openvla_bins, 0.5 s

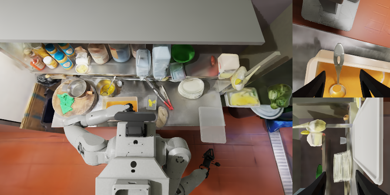R 586 475 1234, 46 -84 29, 0 33 94, 42. L -143 195 1224, -5 52 85, -96 20 -18, 48. Camera 1410, 0 -33 -94

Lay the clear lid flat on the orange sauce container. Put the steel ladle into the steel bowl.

141 125 172 128 128 128 120 130 142 157 129 130 132 140
